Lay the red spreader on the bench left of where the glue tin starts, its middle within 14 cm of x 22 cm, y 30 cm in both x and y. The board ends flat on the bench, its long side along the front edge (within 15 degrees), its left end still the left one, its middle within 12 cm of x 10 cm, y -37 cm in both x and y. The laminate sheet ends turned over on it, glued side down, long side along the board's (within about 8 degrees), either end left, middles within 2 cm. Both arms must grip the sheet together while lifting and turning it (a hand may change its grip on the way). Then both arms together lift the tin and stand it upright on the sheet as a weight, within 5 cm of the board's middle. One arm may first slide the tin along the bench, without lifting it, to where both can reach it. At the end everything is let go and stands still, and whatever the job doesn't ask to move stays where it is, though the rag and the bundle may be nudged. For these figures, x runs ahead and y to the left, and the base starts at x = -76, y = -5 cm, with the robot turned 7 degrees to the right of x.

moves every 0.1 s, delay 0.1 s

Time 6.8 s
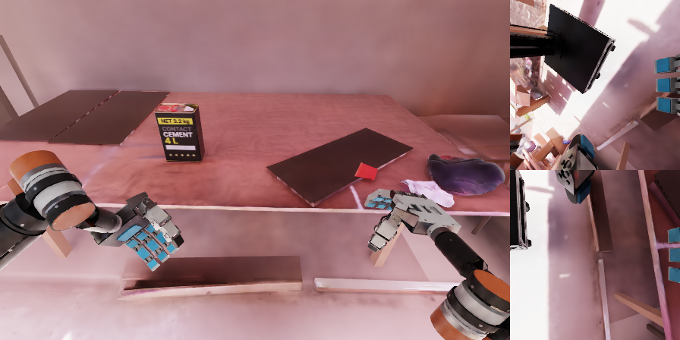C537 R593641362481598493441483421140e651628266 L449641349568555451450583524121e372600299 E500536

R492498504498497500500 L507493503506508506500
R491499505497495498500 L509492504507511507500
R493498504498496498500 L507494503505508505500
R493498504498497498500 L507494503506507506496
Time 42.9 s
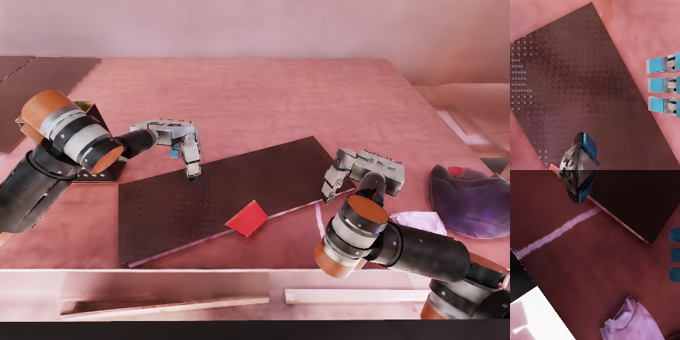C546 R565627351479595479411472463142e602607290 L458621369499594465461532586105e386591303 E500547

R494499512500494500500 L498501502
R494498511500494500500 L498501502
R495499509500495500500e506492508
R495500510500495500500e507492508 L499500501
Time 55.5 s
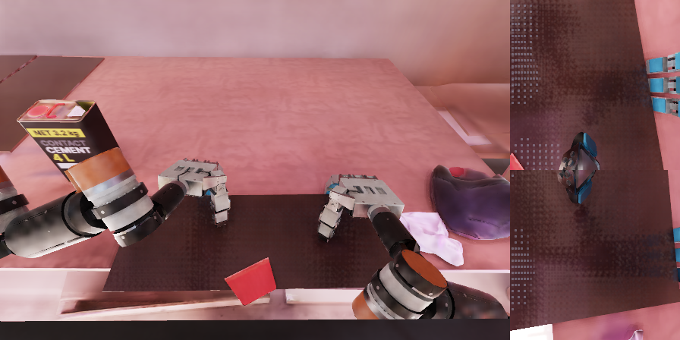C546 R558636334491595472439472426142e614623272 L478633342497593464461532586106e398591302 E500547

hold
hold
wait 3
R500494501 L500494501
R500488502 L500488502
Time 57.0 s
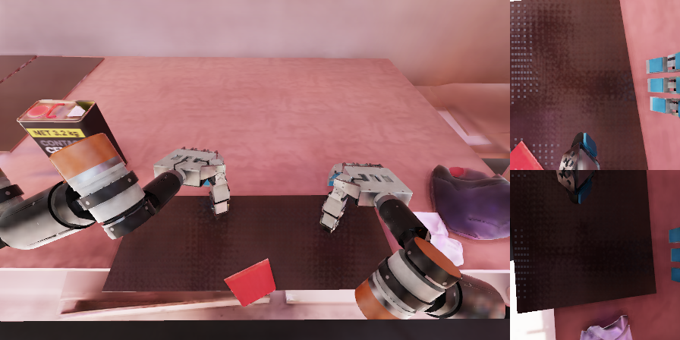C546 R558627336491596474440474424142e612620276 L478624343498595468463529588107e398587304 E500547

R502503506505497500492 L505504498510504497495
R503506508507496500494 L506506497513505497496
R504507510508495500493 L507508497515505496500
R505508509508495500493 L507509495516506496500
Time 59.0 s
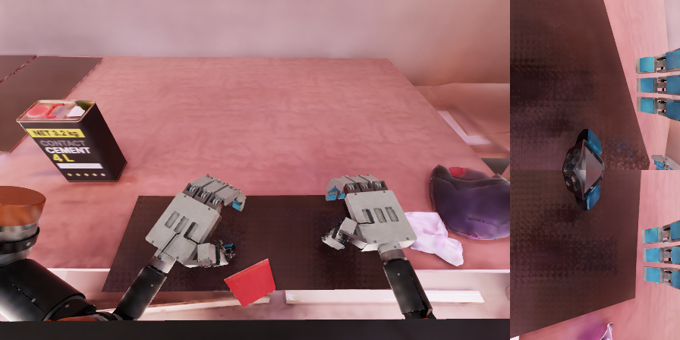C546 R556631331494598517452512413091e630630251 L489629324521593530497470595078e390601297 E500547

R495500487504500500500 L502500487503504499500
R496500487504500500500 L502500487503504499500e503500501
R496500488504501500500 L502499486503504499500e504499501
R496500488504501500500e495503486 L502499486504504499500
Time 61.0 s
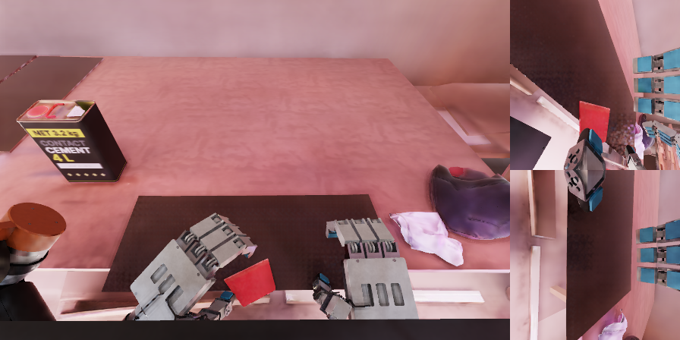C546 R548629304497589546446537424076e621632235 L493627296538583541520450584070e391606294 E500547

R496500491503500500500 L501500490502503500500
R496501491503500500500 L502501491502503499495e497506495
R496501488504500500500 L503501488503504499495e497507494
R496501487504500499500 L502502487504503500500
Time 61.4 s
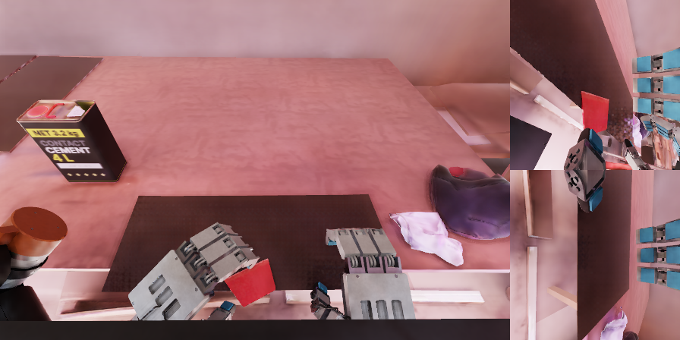C546 R546629299497586550446541427076e619632233 L494627291541581542525446580066e390607292 E500547

R497501493 L501501492
R497503494503499500500 L502503493502503500500
R497504490505499500500 L503504489504504499500
R497504491504499499500 L503504490504503499500
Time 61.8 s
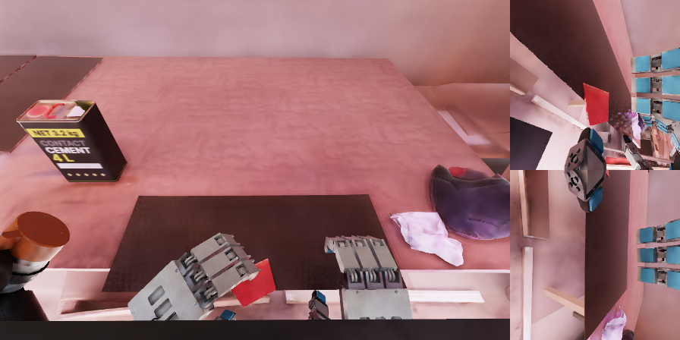C546 R545630295497583555446545429076e617632232 L495628287544579544528442577064e390608291 E500547

R497505492504498499495 L504506491504503500500
R497507492505498499495 L504508491505504501500e497507493
R498506494504499499500 L503506493504503500500e495507492
R499506496503498499500 L502507496504501500500
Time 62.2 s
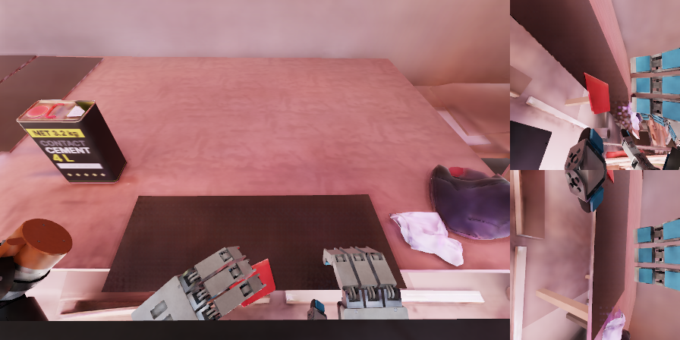C546 R543633292497579561449551431070e617632232 L496631283546575547532437571065e391611289 E500547

R499508497503497499500 L503508495505502501500
R499508498503498499500 L503508496505502500500
R499505498503498499500 L503505497503501500500
R500505499502498499500 L503505498502501501494e496506494
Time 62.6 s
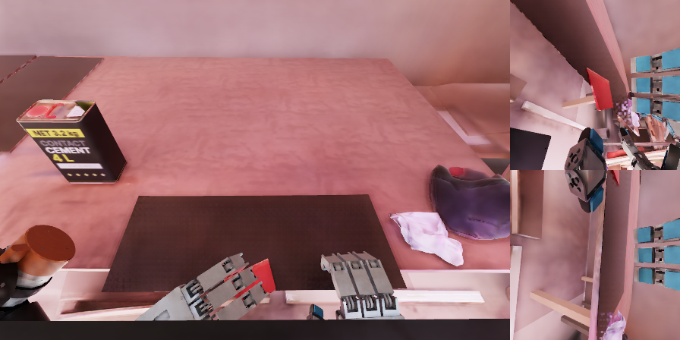C546 R543636290495577564452554431070e617632232 L497634281547572551534432565065e391613287 E500547

R500506500502498499500 L502506499503501500494e495506493
R500506500502498499500 L501507500503500500500
R500505500502498499500 L502506499503501501500
R500504500 L502505499
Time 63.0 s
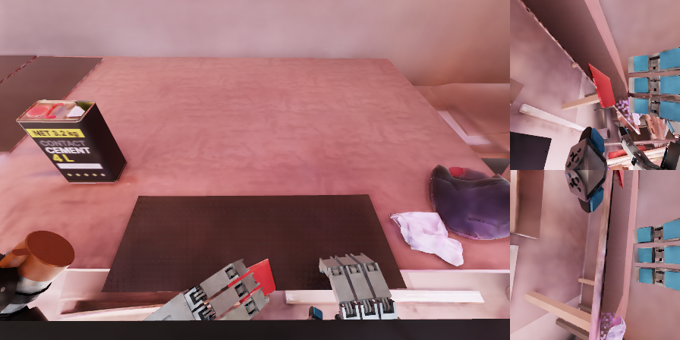C546 R543638290494575566454557432070e618632233 L498637281547570553535430562057e391614285 E500547

R500504500501499500500 L502504500502501500500
R500504500502498500500 L502504500e496505494
R500504501 L501503499502500500500e495506492
R500503501 L500503500
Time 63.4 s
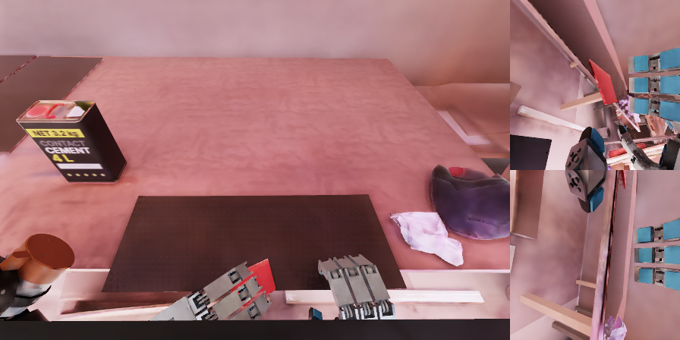C546 R543640290493573568456559432070e618632234 L499638281548569554536428559057e391616284 E500547

R500502500501499499500 L501503500501500500500
R500503500 L501503500502501500500
R500503500501499500500 L501503499
L501502500
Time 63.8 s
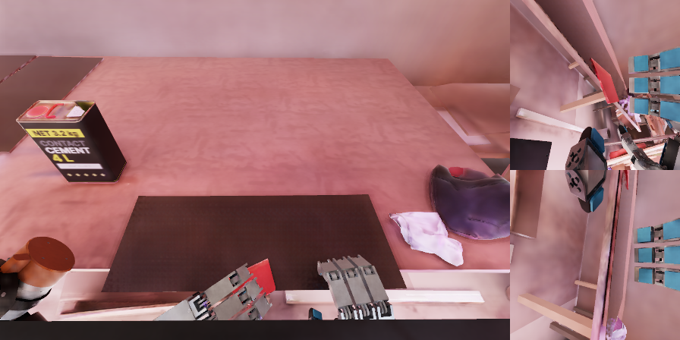C546 R543641290493573568457560432070e619632234 L500640280548567556536427557057e391617283 E500547

R500502500 L501502500501500500500e496504495
R500502500501499499500 L501502500e495504494
R500502500 L500502500501500501500
R500502501 L501502500
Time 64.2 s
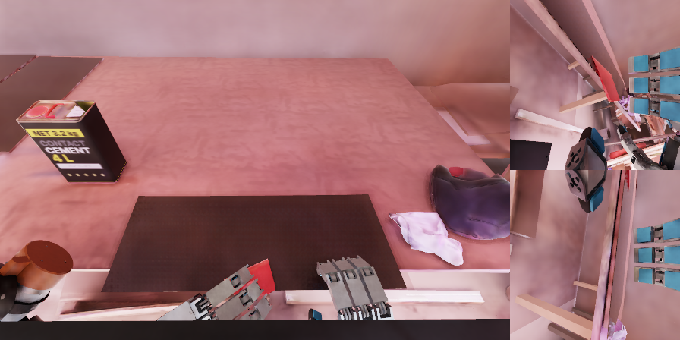C546 R543642290492572569459561432070e619632235 L500641280548567557537426556058e390618281 E500547

R500502500501499500500 L501502500
R500502500 L501502499501500500500
R500502500 L501502499
R500502500501499500500 L501502500501500500500
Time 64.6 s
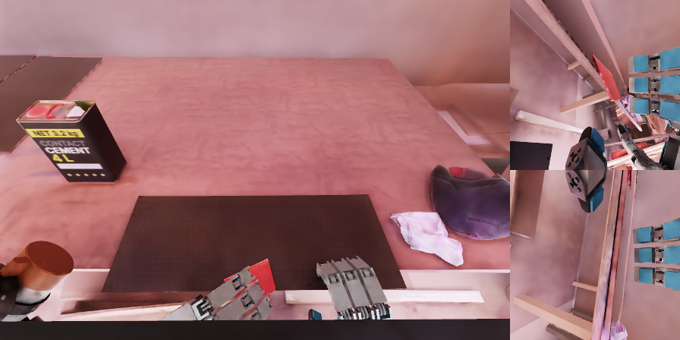C546 R543643290492571570459561432070e619632235 L500641280548566557537425555058e391618281 E500547

Le496503495
Le495503495
hold
hold
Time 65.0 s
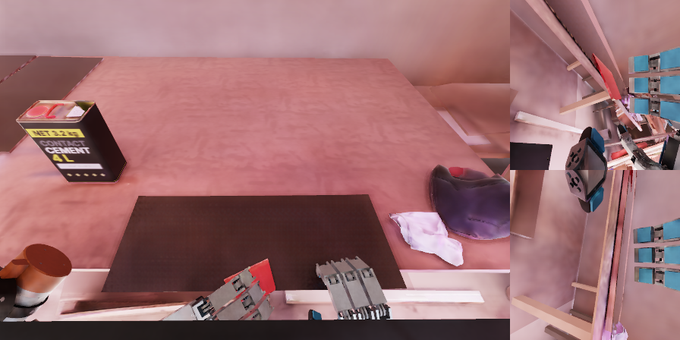C546 R543644290491571570460562433070e619632235 L501642280548566558537425555058e390619279 E500547

hold
hold
hold
L501501506501501500494
L501501512501501500493
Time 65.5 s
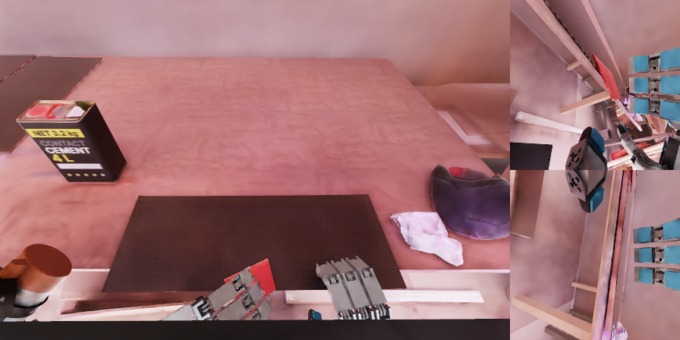C546 R543644290491571570460562433070e619632235 L501642281548566558537425554056e390619280 E500547

L502500514
L502500513
L501500510
L502499509
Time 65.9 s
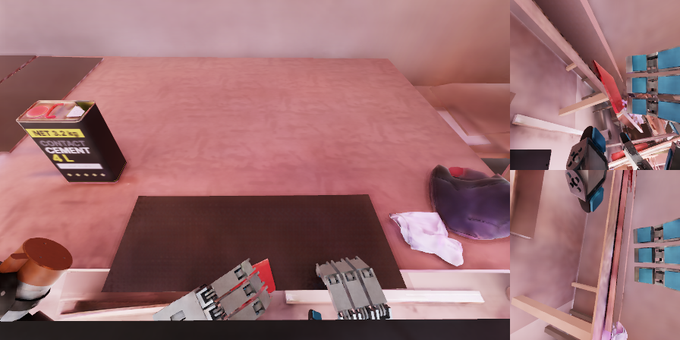C546 R543644290491571570460562433070e619632235 L501642286548565558538425554050e391617282 E500547

L504499510
L504499510501500500494
L504498510501500500494e498500499
L502498506500500500486e496501498
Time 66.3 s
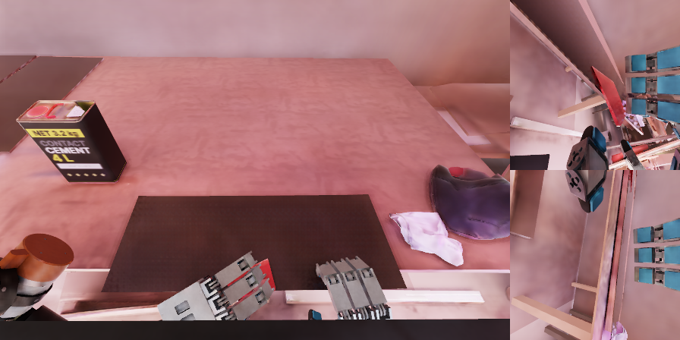C546 R543644290491571570460562433070e619632235 L503642290549565558538424553045e392616283 E500547

L499498503500500500487
L500498500500500500488
L500498500500500500487
L500498500500500500488
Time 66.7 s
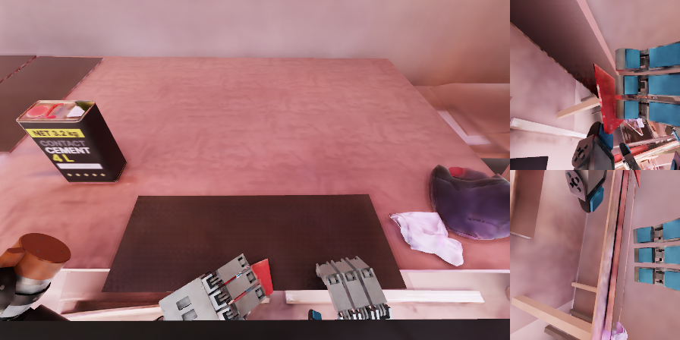C546 R543644290491571570460562433070e619632235 L503641291549565558538424553014e391616283 E500547

L500498500500500500486
hold
Le496502497
L500497500e495501498
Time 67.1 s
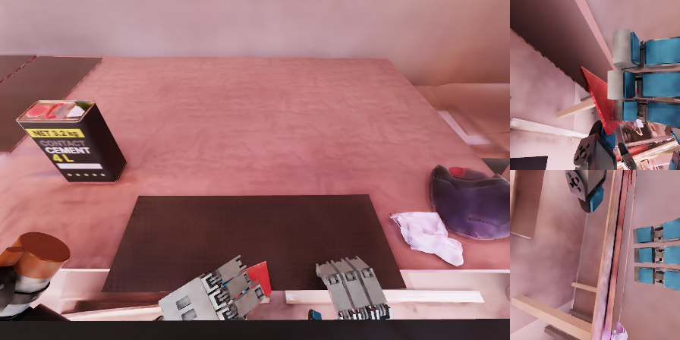C546 R543644290491571570460562433070e619632235 L503640291549565558538424553000e390616283 E500547

L500494501
L499490500
L498488500
L497488501
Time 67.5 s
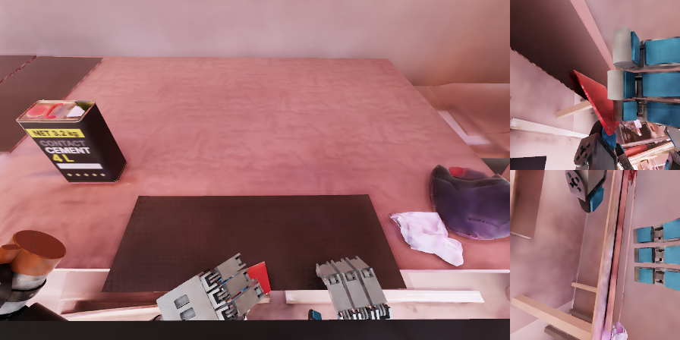C546 R543644290491571570460562433070e619632235 L503637291549565558538424553000e389615284 E500547

L496487501
L496487500
L496487500
L495486501
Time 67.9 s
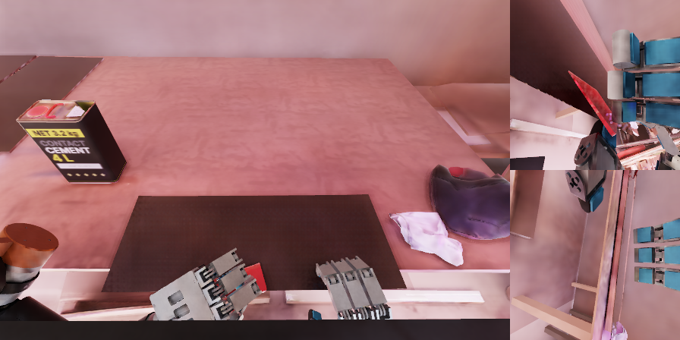C546 R543644290491571570460562433070e619632235 L501632291549565558538424553000e385613286 E500547

L495486501
L496487500
L498493500
hold
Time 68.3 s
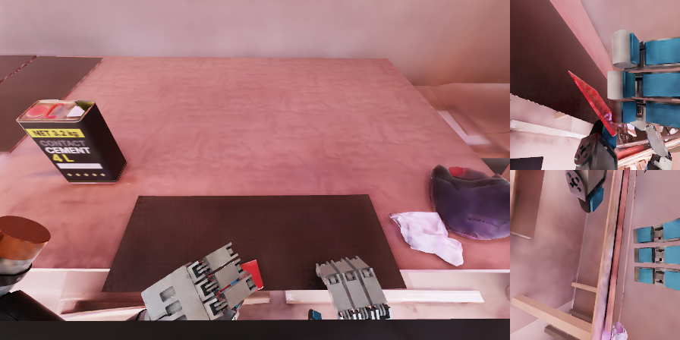C546 R543644290491571570460562433070e619632235 L499627291549565558538424553000e383610288 E500547

hold
hold
hold
hold
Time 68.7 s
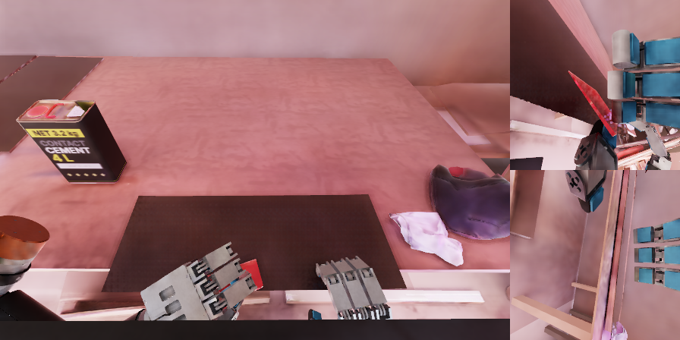C546 R543644290491571570460562433070e619632235 L499626291549565558538424553000e381610288 E500547

L494500502500499500500
L488500503499498501500
L487500503499497501500
L487500503
L487501502499498500500
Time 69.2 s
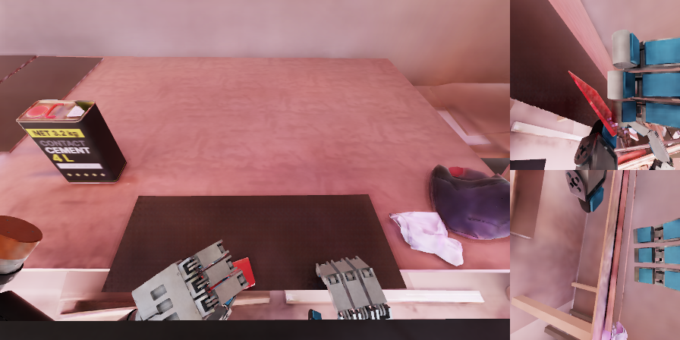C546 R543644290491571570460562433070e619632235 L495626292546566559537425555000e378610288 E500547

L487500503499497500500
L487500503499498500500
L487501503499498501500
L487500503499498501500
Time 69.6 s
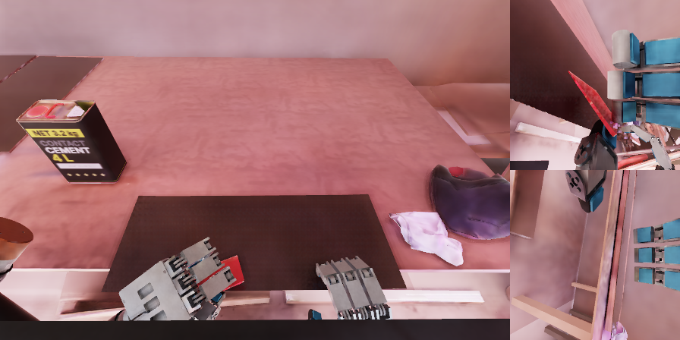C546 R543644290491571570460562433070e619632235 L489626293544567560535426557000e374609287 E500547

L487500503499498500500
L487500503499497500500
L487500502
L487500502499498501500
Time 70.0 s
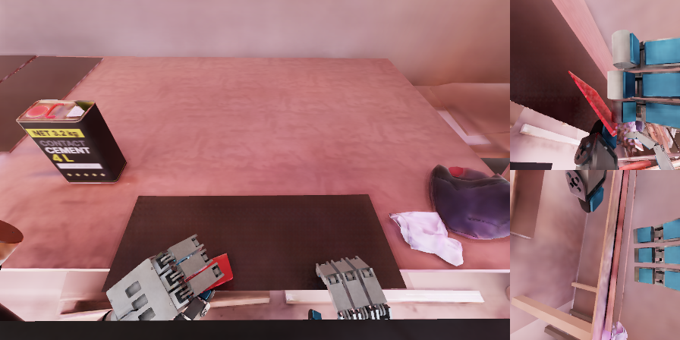C546 R543644290491571570460562433070e619632235 L482626295542568560533427560000e369608286 E500547

L487500503499497501500
L487501503
L487501503500498500500
L487500503500497500500
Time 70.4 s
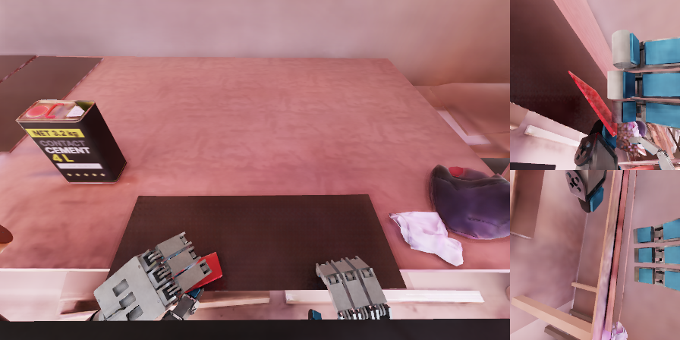C546 R543644290491571570460562433070e619632235 L477626296539569561531428561000e365606286 E500547

L487500502499498501500e494494502
L487500503499498501500e494493503
L487500503499498500500
L487500503499497500500
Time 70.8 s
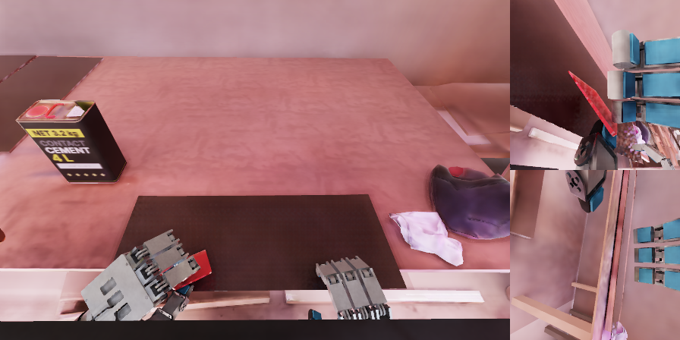C546 R543644290491571570460562433070e619632235 L472626297537570562530429563000e362605286 E500547

L487500503
L487500502499498501500
L487500502499497501500
L487500503
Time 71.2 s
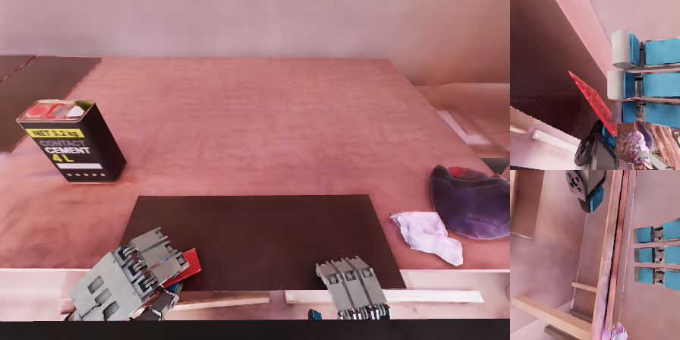C546 R543644290491571570460562433070e619632235 L466626298534571562527430566000e358603285 E500547

L487501503499498500500e495494502
L487500503499497500500
L487500502499498500500
L487500503500498501500
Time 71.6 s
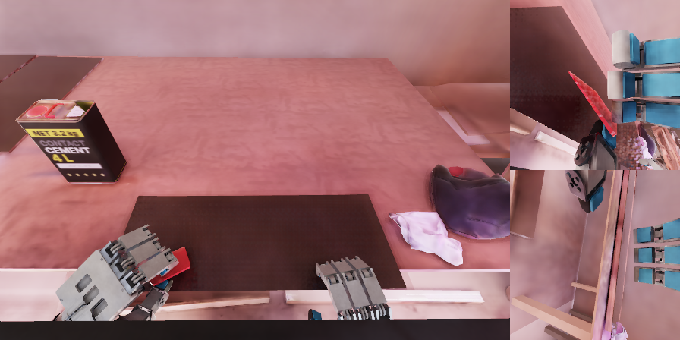C546 R543644290491571570460562433070e619632235 L460626300532572562525431568000e355601285 E500547

L487500503500498501500
L487500503499498500500
L487500503499498500500
L487500503499498500500
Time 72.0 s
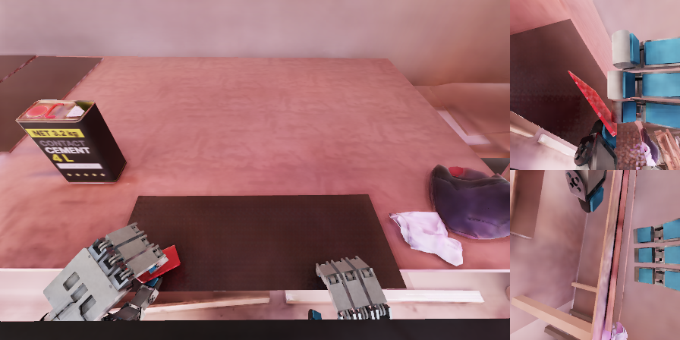C546 R543644290491571570460562433070e619632235 L454626301529573562523431569000e351599284 E500547

L487501503499497501500e497494502
L487501502e497494503
L488500502499499500500
L487500503499498500500
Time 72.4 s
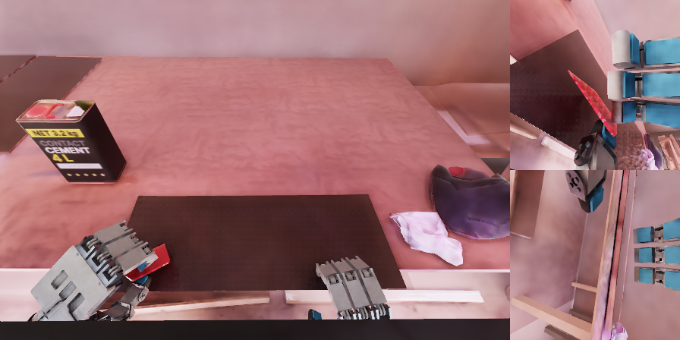C546 R543644290491571570460562433070e619632235 L448626302526574562521433571000e349596284 E500547

L487500503499497500500
L487500503
L487500503500498501500
L487500503500498501500
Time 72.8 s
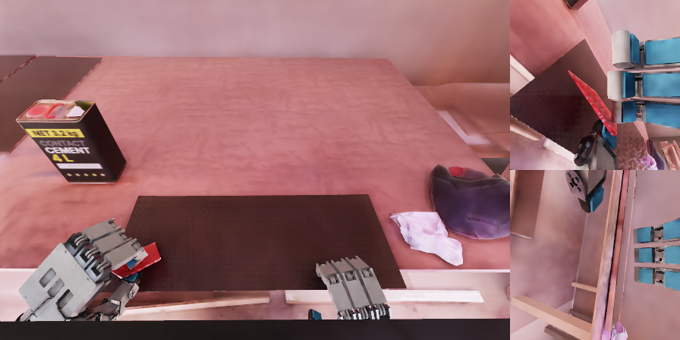C546 R543644290491571570460562433070e619632235 L443626304524574562519433572000e346594283 E500547

L487500503499498500500
L487501503499498500500
L487501503499498500500e498494503
L487500503499498500500e498493503
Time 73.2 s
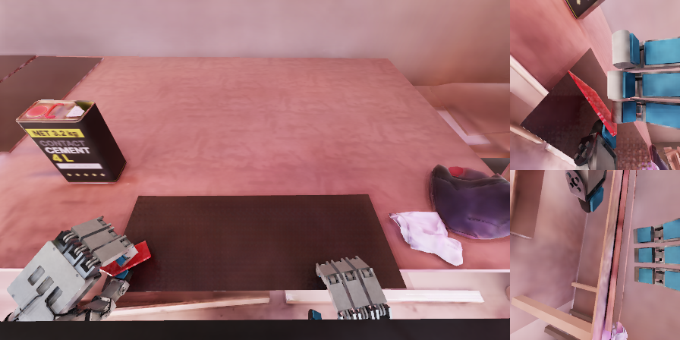C546 R543644290491571570460562433070e619632235 L437626305522575562517434574000e343592281 E500547

L488500502499498500500
L487500503
L487500503499498501500
L487501503
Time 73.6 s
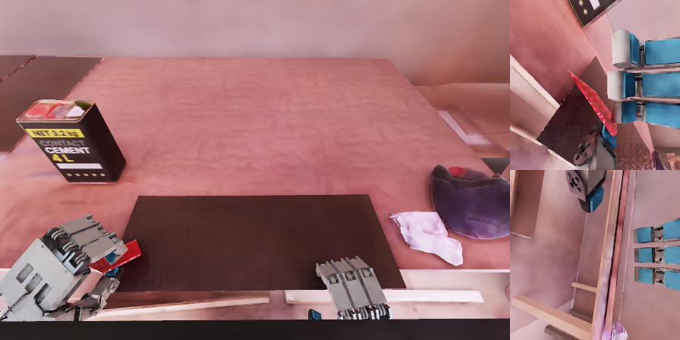C546 R543644290491571570460562433070e619632235 L430626306519576562514436575000e341589281 E500547

L487501503499498500500
L487500504
L487500503499498500500
L486500503
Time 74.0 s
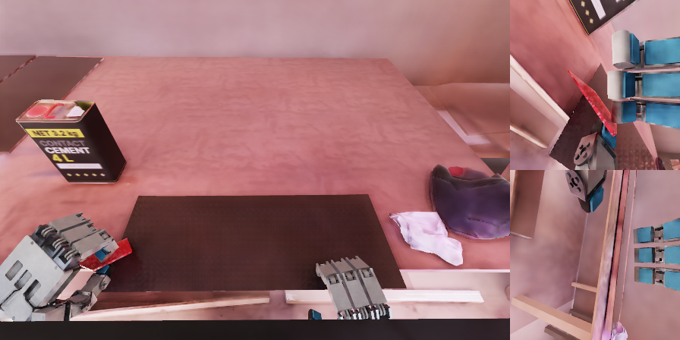C546 R543644290491571570460562433070e619632235 L425626308518577561512437576000e338587280 E500547

L487501503499498501500e498494502
L487501503e499495502
L488500502500498500500
L487500503
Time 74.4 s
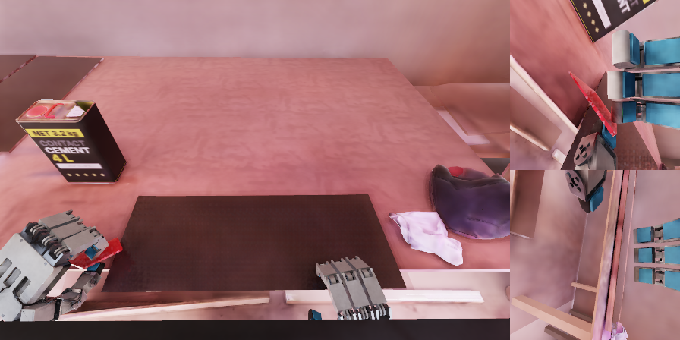C546 R543644290491571570460562433070e619632235 L420627309516578561511438577000e337584280 E500547

L488501503499498500500
L487500504
L487500503499498500500
L487501503
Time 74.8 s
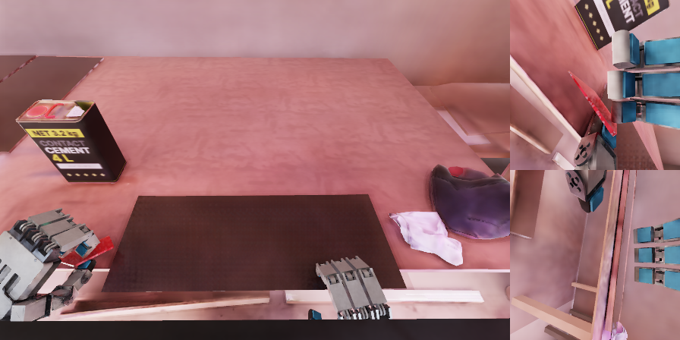C546 R543644290491571570460562433070e619632235 L414627310514579560508438578000e334582279 E500547

L487501503499499500500
L486500504499498500500
L487500503499498500500
L488501503499498501500
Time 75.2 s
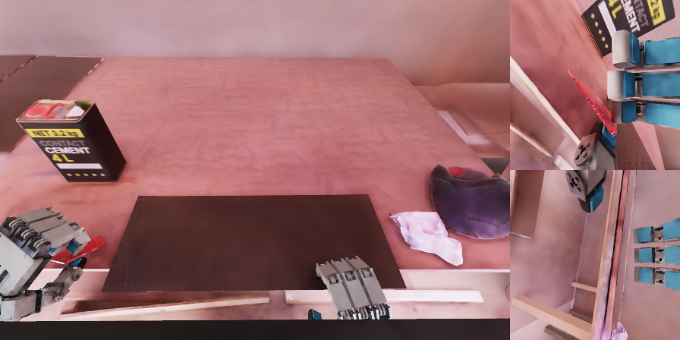C546 R543644290491571570460562433070e619632235 L407627312512580559506440580000e332579277 E500547

L487501504
L487500503499498500500
L487500503
L487501503499499500500e499495501
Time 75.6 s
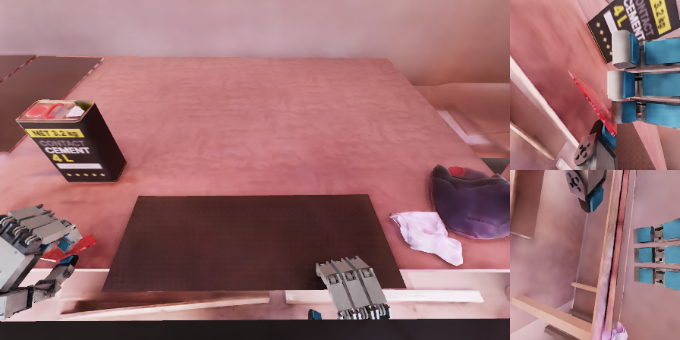C546 R543644290491571570460562433070e619632235 L402627313510580558504441581000e331577276 E500547

L486501504499498500500e499495502
L487500503
L488500503500498500500
L488501504
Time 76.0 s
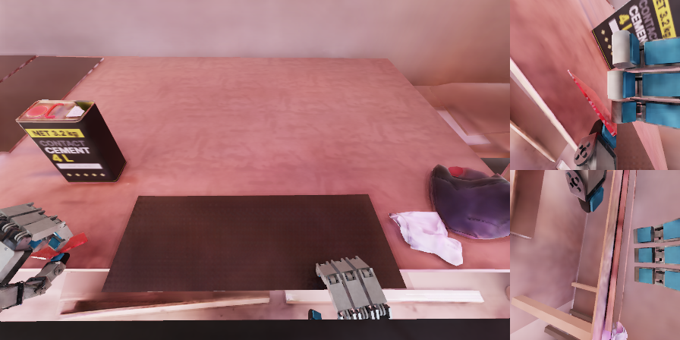C546 R543644290491571570460562433070e619632235 L397627314509581558502442581000e330574276 E500547

L487501503499498500500
L486501503
L487501503499499501500
L487500504499498501500
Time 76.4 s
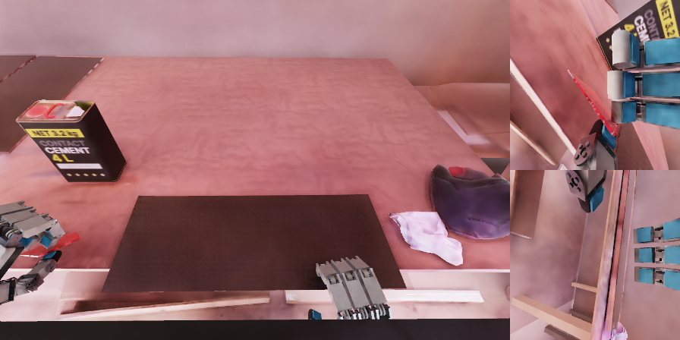C546 R543644290491571570460562433070e619632235 L391628316508582557500443582000e329573275 E500547

L487500504
L487501503499498500500
L487501503
L487500503499499500500
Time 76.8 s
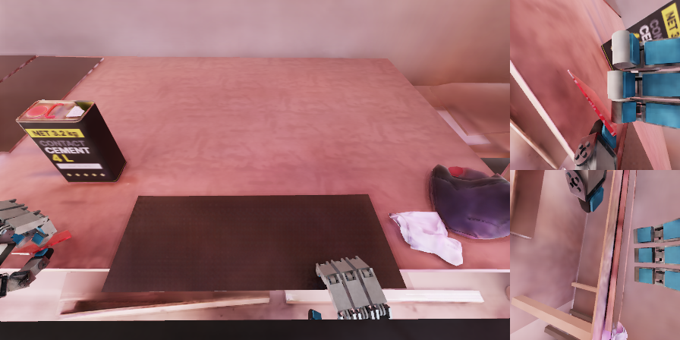C546 R543644290491571570460562433070e619632235 L385628317506583556498444583000e327570273 E500547

L487500503499498500500
L487501503
L487501504499499500500
L487501504499498500500
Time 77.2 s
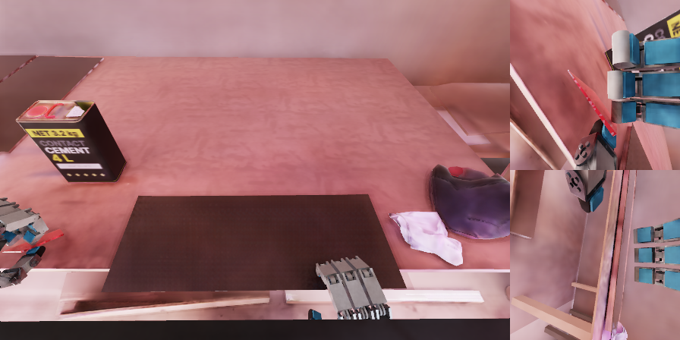C546 R543644290491571570460562433070e619632235 L379629319505584555496445584000e326569272 E500547

L487500503
L487501503499498500500
L487501503
L488500503499499501500
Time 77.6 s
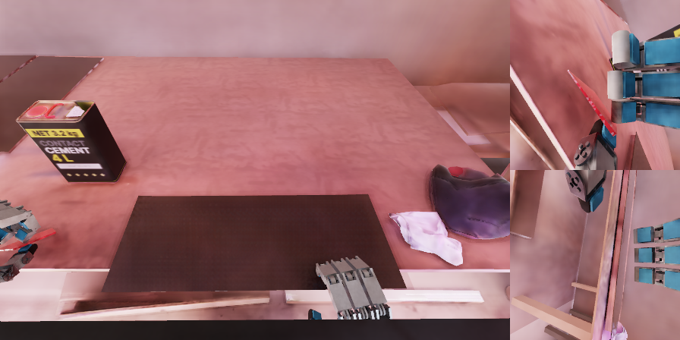C546 R543644290491571570460562433070e619632235 L374629320504584554493447584000e325567271 E500547

L487501504499498501500
L487501504
L487501503499498500500
L487501503
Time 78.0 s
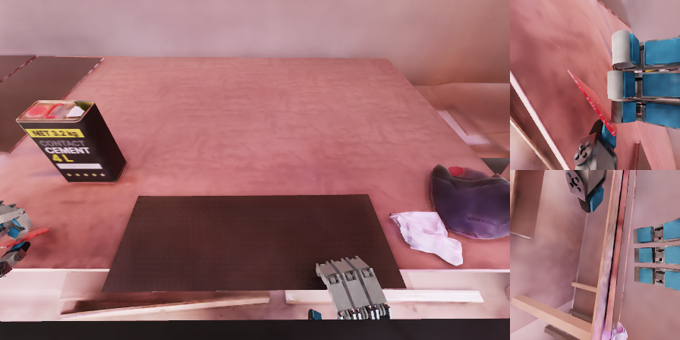C546 R543644290491571570460562433070e619632235 L367629322502585552491448585000e325566270 E500547

L487500503499499500500
L487501503499498500500
L491501503
L492502502
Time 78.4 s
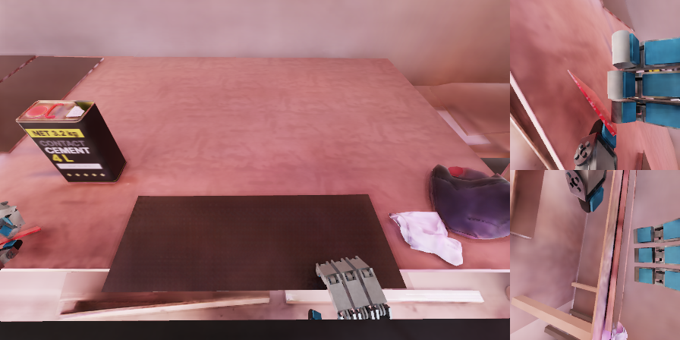C546 R543644290491571570460562433070e619632235 L363630323501586551489449585000e324565269 E500547

L489503503499499500500
L487503503498498500500
L487502503
L491506503499499500500
